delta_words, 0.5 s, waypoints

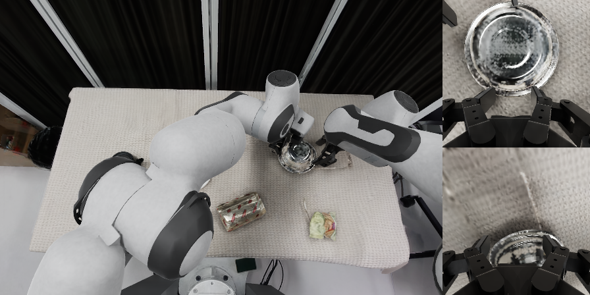R 356 808 300, -26 97 -3, -35 -12 -93, 72. L 244 827 333, 24 96 -16, -59 2 -81, 50. Camera 849, 3 93 36, 100 -3 0

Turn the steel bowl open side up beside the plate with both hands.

R left 17 up 5 away 14 tipnear 18 cw 6 tipleft 2 open 1 L right 2 up 4 near 7 tipnear 1 close 1
